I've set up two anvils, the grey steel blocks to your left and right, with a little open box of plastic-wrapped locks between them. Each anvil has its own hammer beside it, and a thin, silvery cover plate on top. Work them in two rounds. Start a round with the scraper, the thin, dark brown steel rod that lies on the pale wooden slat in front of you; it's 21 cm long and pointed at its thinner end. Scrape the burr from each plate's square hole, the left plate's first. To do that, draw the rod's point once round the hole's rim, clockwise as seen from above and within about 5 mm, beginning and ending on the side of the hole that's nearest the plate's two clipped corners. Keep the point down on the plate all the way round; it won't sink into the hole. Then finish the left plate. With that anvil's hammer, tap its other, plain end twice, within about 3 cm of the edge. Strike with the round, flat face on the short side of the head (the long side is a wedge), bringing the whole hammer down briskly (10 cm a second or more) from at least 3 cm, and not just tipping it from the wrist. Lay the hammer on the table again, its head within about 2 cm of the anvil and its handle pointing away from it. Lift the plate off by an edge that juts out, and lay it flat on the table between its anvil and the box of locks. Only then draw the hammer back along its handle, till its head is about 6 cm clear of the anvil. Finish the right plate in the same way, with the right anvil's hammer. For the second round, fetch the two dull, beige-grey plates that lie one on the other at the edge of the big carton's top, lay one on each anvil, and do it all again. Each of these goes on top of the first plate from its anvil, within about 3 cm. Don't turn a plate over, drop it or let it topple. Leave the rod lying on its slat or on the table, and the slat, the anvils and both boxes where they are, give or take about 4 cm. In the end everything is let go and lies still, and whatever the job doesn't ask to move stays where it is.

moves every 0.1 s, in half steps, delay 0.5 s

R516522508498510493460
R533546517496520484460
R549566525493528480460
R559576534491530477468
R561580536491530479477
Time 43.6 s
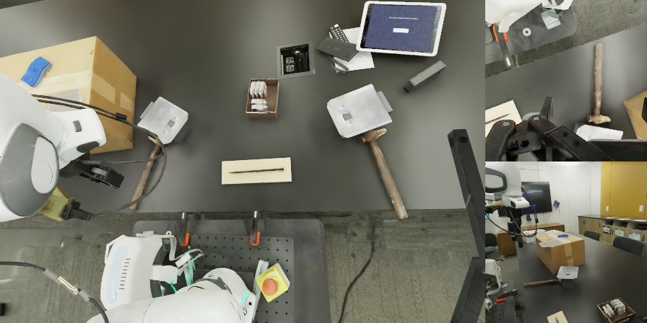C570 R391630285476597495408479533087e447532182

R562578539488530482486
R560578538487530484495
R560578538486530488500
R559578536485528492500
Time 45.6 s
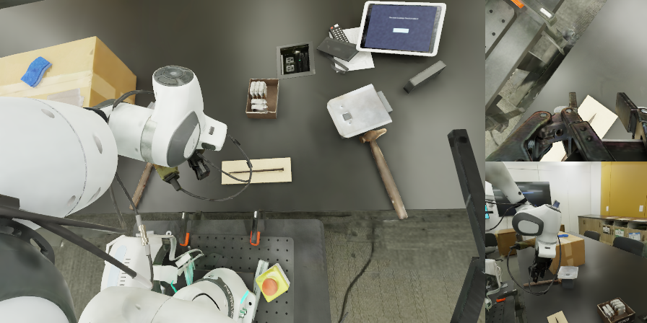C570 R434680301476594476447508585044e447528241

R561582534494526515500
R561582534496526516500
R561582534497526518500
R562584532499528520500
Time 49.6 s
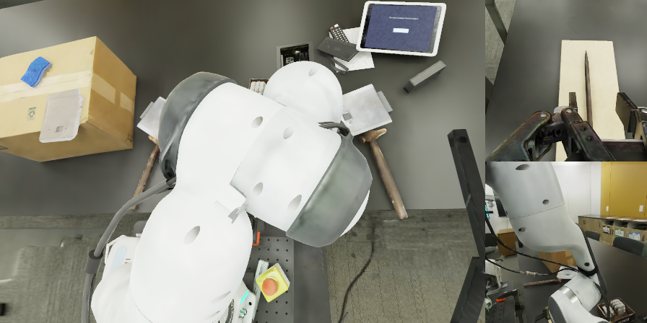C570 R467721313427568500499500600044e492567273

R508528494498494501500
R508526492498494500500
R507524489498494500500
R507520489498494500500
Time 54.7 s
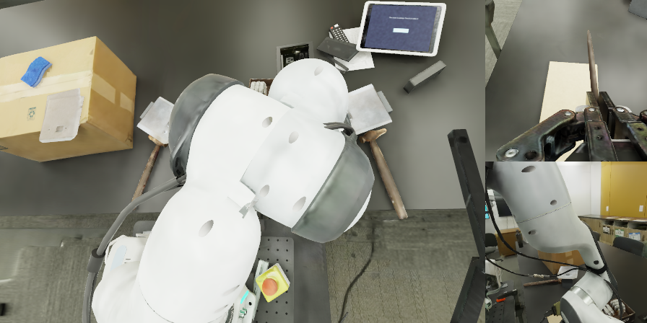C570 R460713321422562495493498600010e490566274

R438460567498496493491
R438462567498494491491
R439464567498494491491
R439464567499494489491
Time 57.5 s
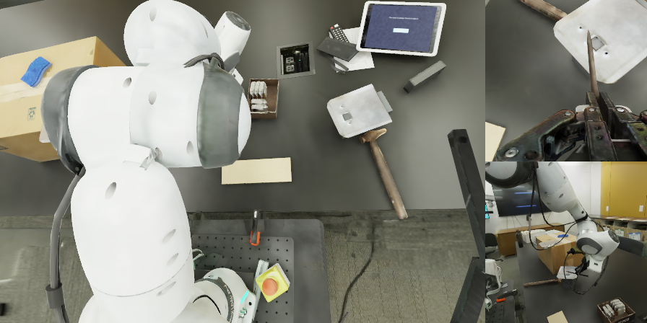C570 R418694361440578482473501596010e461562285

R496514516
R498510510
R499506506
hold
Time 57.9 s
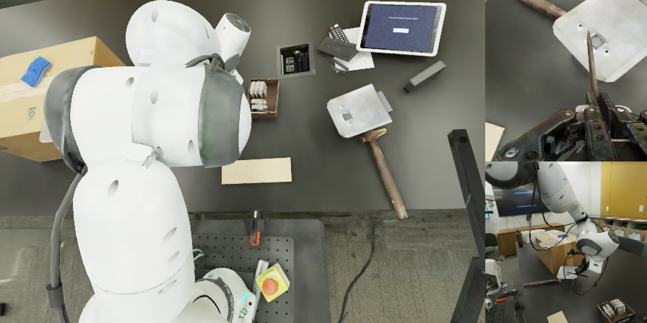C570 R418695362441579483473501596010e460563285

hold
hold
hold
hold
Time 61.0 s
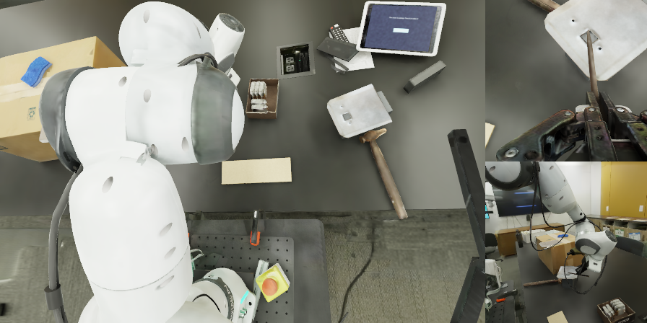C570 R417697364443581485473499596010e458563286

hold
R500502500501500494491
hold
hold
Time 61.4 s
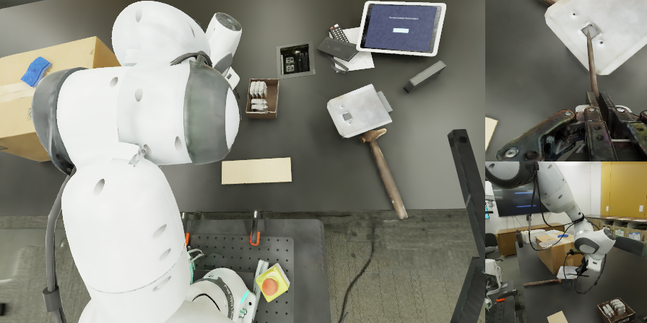C570 R418697363447583485474500596010e457562285

R500500500501500496491
hold
R500500500501500494491
hold
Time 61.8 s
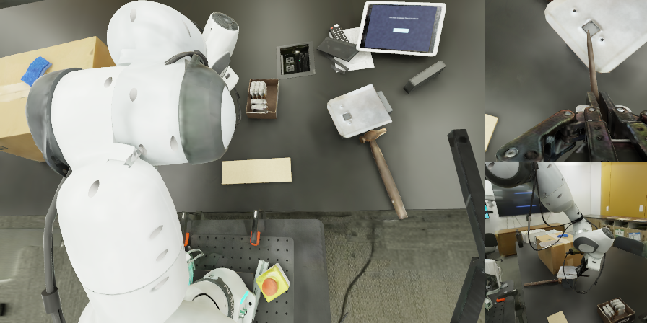C570 R418697363449585486474500596010e456561285

hold
hold
hold
hold
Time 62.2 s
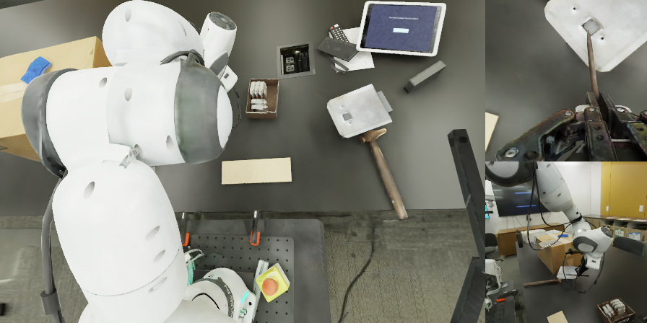C570 R418697363451586486474500596010e455561285

hold
hold
R500500500500500498491
hold
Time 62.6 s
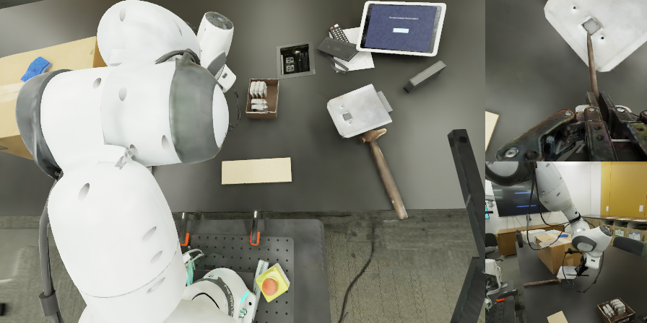C570 R418697363452587486474500596010e454560285

R498500500501500496491
hold
R500500500501502494491
hold
R500500498501500494491
hold
R500500498501500496491
hold
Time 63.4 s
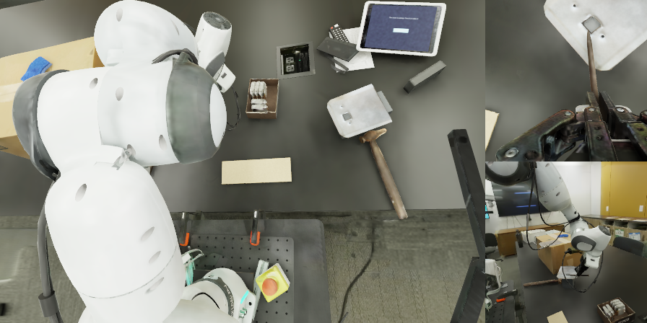C570 R418697363454588487474500597010e454560284

R502502500501498496491
R500502500
hold
R498504500502496499491
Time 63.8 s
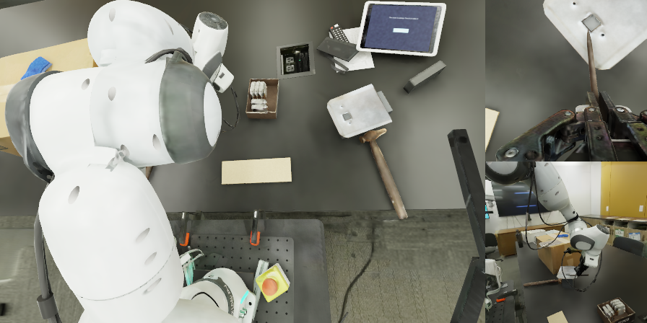C570 R418697363455589488474500597010e453559284

R498504500
R498504500502496499491
R497504497502494499491
R497504497502494499491
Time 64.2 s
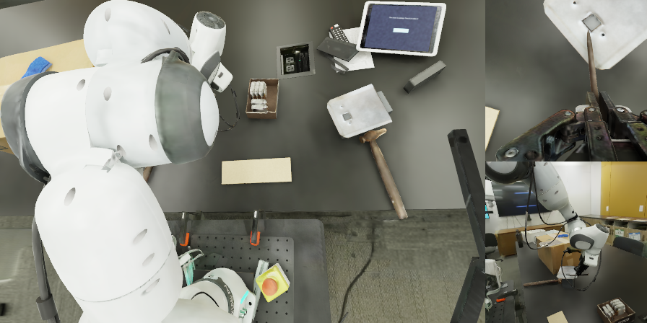C570 R418697363457589488473500596010e452559284

R497506497502494499491
R497506497502494499491
R495506497502494499491
R495508495502494499491
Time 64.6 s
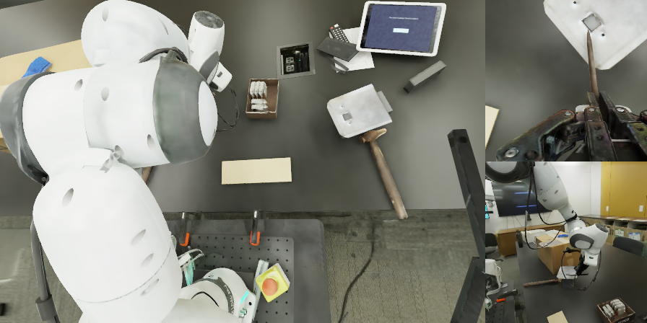C570 R418697363457590488473500596010e452558284

R495508495502494499491
R495508495502494500491
R493508494502492500491
R493508494502492500491
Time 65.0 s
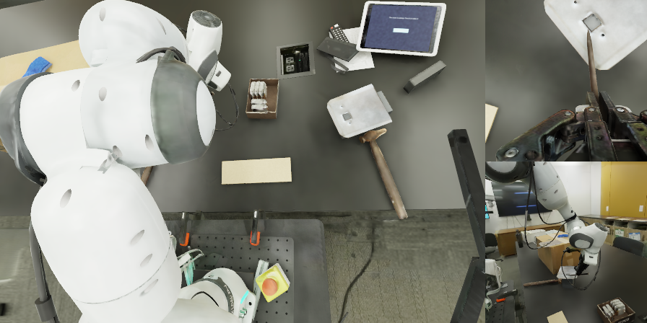C570 R417696364459590488471499596010e451558283

R494506499504492501491
R494504499504492501491
R496504499504492501491
R494502499504492501491
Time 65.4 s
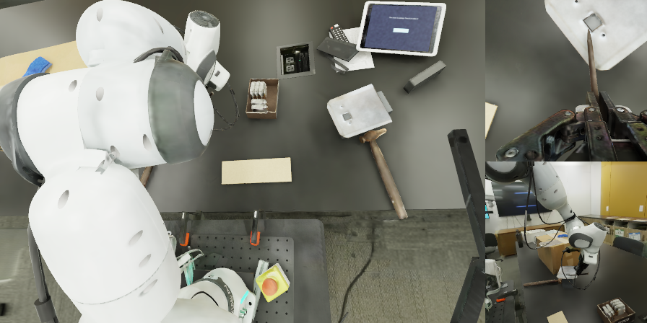C570 R417697363460591488470499595010e451558283

R494504499502492500491
R495502497502494500491
R494502499502494500491
R496502499502494500491
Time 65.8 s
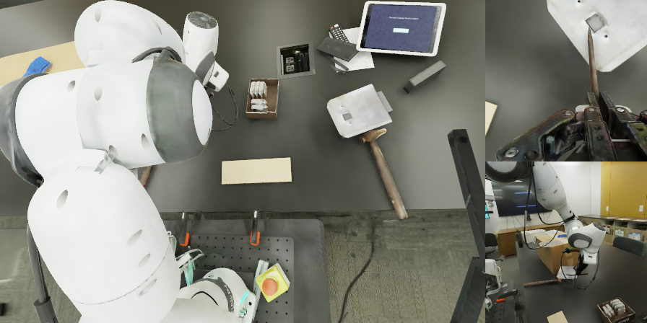C570 R417697363460591488468498595010e450558283

R496500501502494500491
R496500501504494501491
R498500501502494500491
R498500501
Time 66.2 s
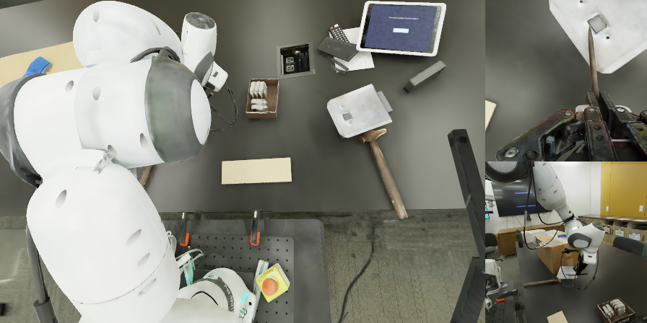C570 R416697363461591488466498594010e450558283

R496500499502496499491
hold
R496500499502496499491
hold
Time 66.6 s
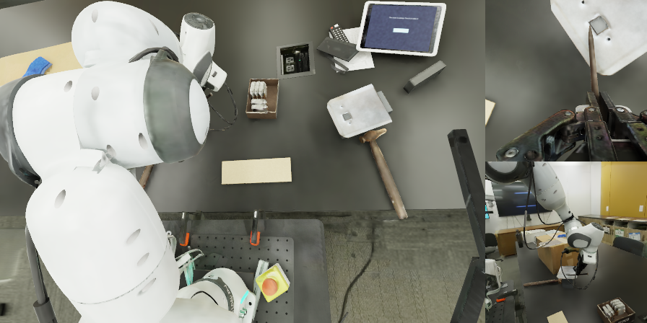C570 R416697363461591488464497593010e450558283

R496500499
hold
R498500500502498499491
R498498500
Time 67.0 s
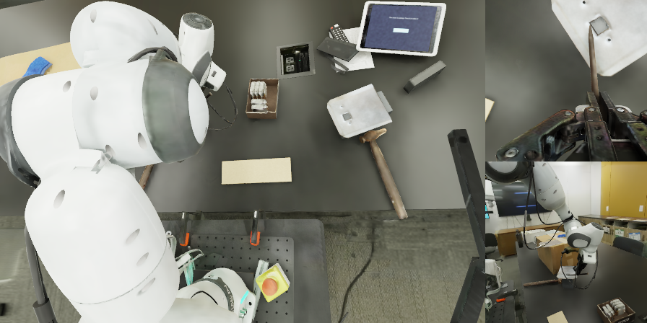C570 R415697363462592488463496593010e449558283

R498498500
R496500499500500498491
R497500497499502498491
hold
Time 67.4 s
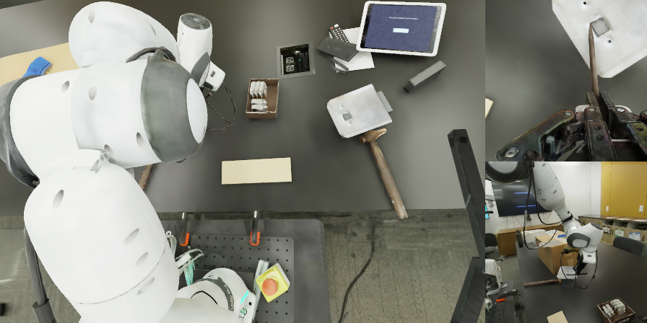C570 R415698363462592488462496592010e449558283

R499500498499506498491
R498500500497506497491
R498500500497508497491
R498500500497508497491
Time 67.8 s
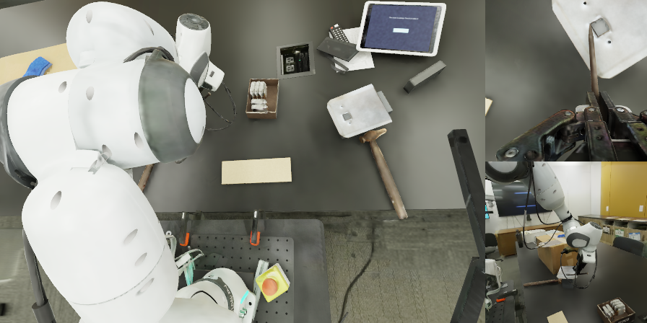C570 R414698363463592489461496592010e449558283

R496500499497508497491
R496500499499506498491
R496498501499506498491
hold
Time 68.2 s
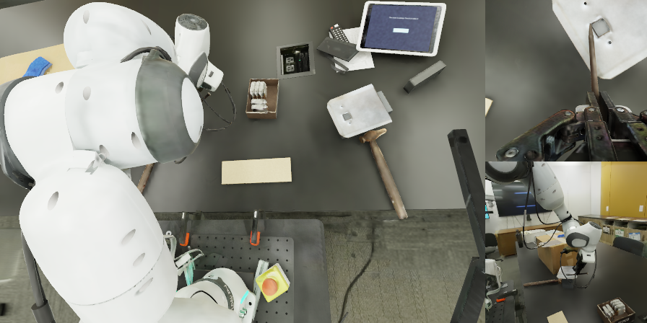C570 R414698362464592489462496592010e448557283

R498498501499504498491
hold
R500498502499504498491
R500498502499504498491
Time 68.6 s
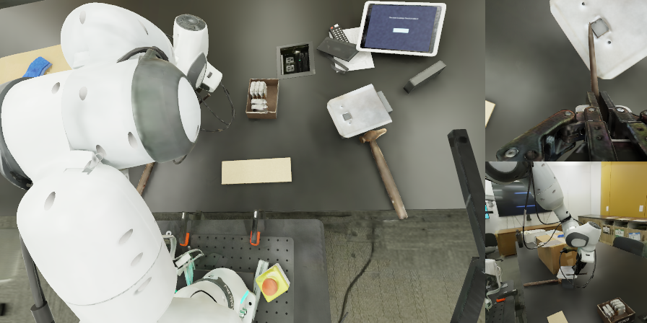C570 R414698362464593489465498594010e447557283

R500498502499506498491
R498498501
R498498501500504498491
R498498500500504498491
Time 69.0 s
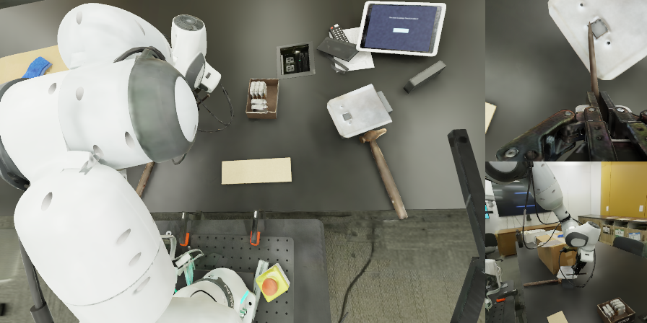C570 R413698362465593489466499594010e447557283

R498498500500504498491
R498498500499504498491
R498498500499504498491
R498500500499504498491
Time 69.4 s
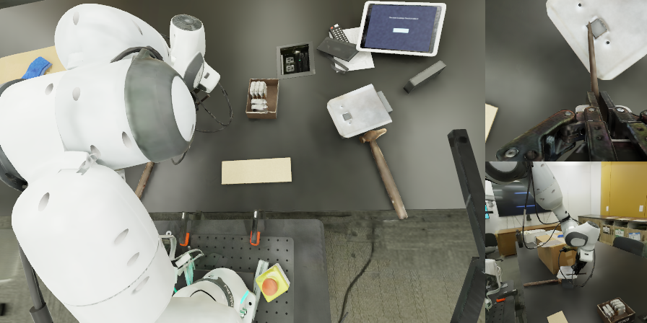C570 R413698362466593489469500595010e446557283

hold
hold
hold
hold
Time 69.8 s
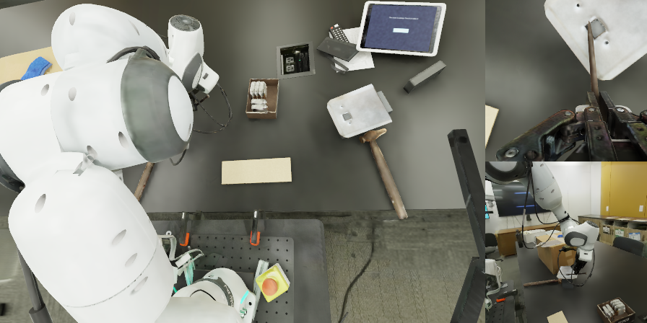C570 R413698362467594489471501596010e445557282

hold
R500500500500502498491
R498500500500504498491
hold
